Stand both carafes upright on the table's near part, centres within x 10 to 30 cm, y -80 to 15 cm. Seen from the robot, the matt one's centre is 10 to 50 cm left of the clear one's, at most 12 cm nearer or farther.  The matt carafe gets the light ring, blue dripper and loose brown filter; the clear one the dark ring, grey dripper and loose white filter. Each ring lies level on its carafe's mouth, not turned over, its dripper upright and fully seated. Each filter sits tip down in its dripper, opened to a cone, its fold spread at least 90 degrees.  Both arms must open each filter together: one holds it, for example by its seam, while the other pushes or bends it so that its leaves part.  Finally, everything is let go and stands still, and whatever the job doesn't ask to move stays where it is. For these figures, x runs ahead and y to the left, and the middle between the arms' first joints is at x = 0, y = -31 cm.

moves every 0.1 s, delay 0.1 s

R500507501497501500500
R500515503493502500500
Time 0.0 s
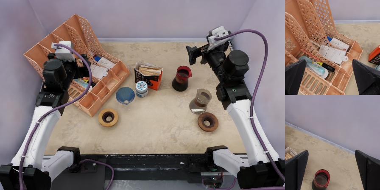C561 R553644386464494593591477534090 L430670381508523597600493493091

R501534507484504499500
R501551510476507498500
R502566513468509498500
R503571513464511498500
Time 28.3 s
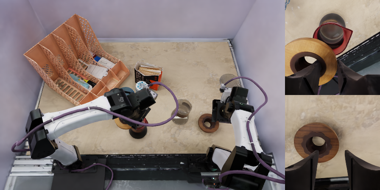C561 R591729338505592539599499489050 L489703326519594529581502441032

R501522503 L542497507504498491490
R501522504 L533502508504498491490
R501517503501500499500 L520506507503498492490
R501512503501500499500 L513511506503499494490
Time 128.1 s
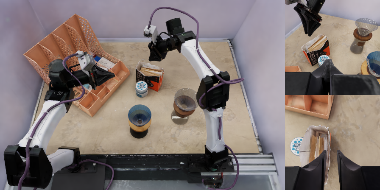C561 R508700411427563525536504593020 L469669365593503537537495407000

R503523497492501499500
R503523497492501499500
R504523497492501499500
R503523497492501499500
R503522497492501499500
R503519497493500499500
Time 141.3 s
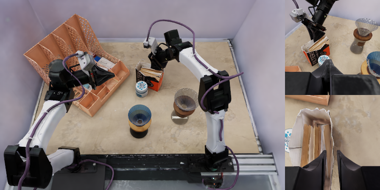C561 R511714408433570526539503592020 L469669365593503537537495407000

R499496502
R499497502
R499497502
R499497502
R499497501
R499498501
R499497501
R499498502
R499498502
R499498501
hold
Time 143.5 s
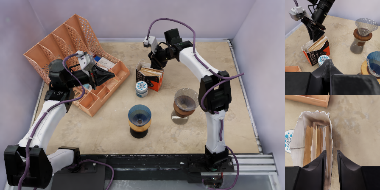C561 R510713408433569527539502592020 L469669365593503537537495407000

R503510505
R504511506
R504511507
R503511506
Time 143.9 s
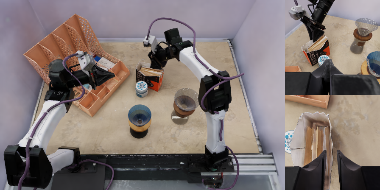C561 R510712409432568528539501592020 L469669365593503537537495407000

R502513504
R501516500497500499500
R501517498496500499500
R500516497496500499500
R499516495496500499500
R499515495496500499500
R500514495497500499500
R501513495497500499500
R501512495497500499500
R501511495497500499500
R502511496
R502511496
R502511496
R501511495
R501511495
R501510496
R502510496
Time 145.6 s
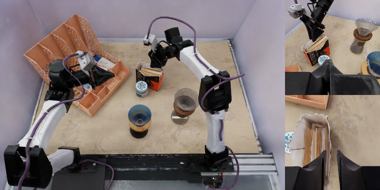C561 R510711409432568528539500592020 L469669365593503537537495407000

R501507497
R501506498
R500503499
hold
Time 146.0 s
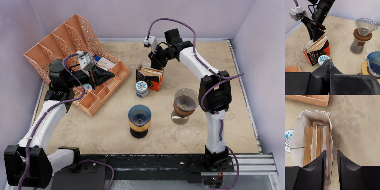C561 R510713408433569527539502592020 L469669365593503537537495407000

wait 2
R499501500
R499502499
R499502498
R499502498
R498499499
R498497499
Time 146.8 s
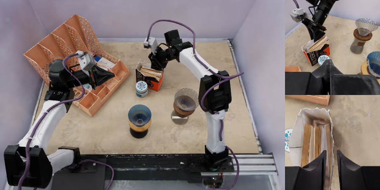C561 R511715407433569526539503592020 L469669365593503537537495407000

R498496499
R498497499500500500500
R498498499
R498499499
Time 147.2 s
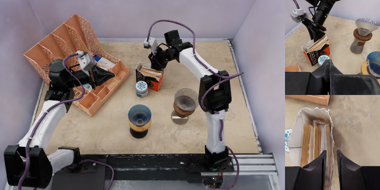C561 R511715407433569526539503592020 L469669365593503537537495407000

R498501500
R499503501499500499500
R499505501
R500507503
R501508504498501499500
R502509506
R503510507
R503510509
R503509510
R502510509499501499500
R503511507
R504511506
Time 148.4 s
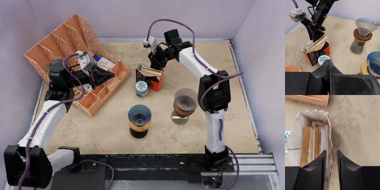C561 R510714409433569527539502592020 L469669365593503537537495407000

R504511506
R504511506
R504511506
R504510506
R503510505
R501510501
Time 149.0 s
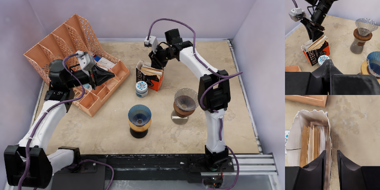C561 R511715410432569527540502592020 L469669365593503537537495407000

R500509498
R499509497
R500509497
R500509497
R500508497
R499508496
R499508495
R499507495
R499507494
R498507493498499498500
R497506492
R497505491
R497505490
R497504490
R497502490
R497501490499499499500
R497500490
R496499490
R496498490
R496498490
R497497490
R496497489
R496497489
R496497490
R497497490
R497498490
R497498491
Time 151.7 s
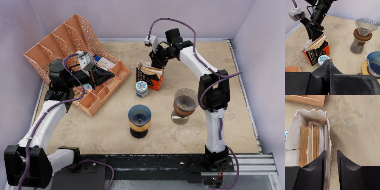C561 R511715411433569527540502592020 L469669365593503537537495407000

R499498493
R501495499
R504491506503501501500
R505489508504502501500
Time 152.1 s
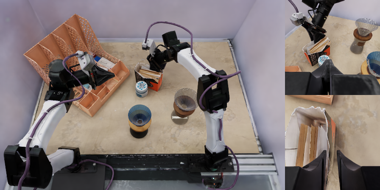C561 R509717406433571523538505593020 L469669365593503537537495407000

R503489507504501501500
R502490506504501501500
R502490506503501502500
R501492505503501501500
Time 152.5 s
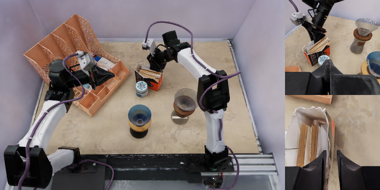C561 R509716406433571524538504592020 L469669365593503537537495407000

R501495505
R500498504
R499500502
hold
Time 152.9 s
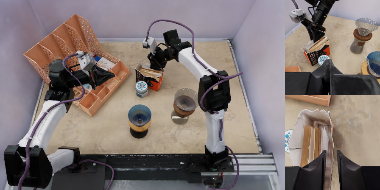C561 R510714407433570526538503592020 L469669365593503537537495407000

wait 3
R500501500
R501502500
R501503501
R502504501
R503506502499500500500
R503508502
R503509502498500500500
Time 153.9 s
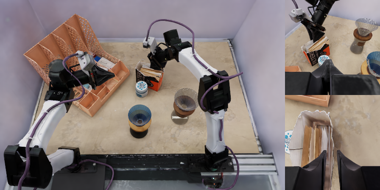C561 R510714408433569527539502592020 L469669365593503537537495407000

R502511502
R501512502
R500513503497500500500
R501513504
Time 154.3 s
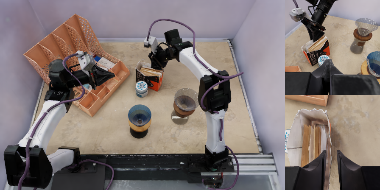C561 R511714409433569527540502592020 L469669365593503537537495407000

R501513505
R501513505
R500513505
R499513503
R498513502
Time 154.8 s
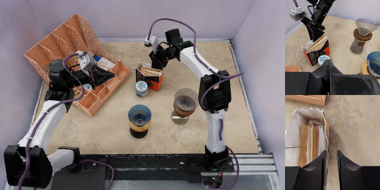C561 R512714410433569528540502591020 L469669365593503537537495407000

R498513502
R498513501
R499513500
R500510497
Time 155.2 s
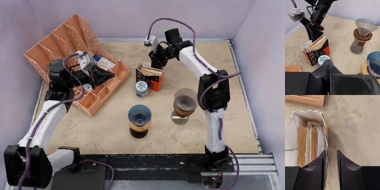C561 R511716411434569528541502591020 L469669365593503537537495407000

R500504497
R499499498
R499497500
R499497500
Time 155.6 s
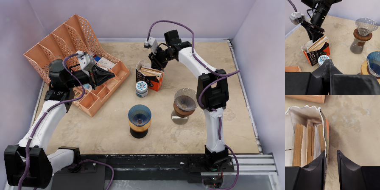C561 R511718410434571525540505591020 L469669365593503537537495407000

R499497500
R499498500
R499498500
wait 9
R500498500501500500500
R500497501
R500495501502500500500
R500494500
R500491500
R500489500503500501500
R500486500504500501500
R500484500504501501500
R500481500505500501500
R500479500505501501500
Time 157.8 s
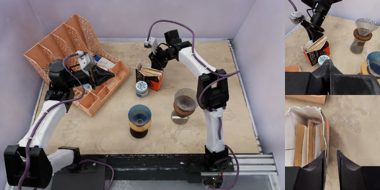C561 R511718410433570525540505592020 L469669365593503537537495407000

R500477499505501501500
R500477499505501501500
R500476499506501501500
R501476498506501501500
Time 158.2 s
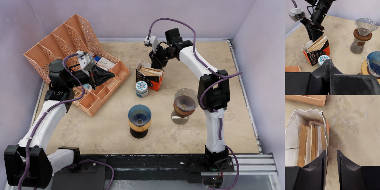C561 R511714410433569527540503592020 L469669365593503537537495407000

R501474499506501501500
R501474499506501501500
R499477498507501500487
R497480498507501499487
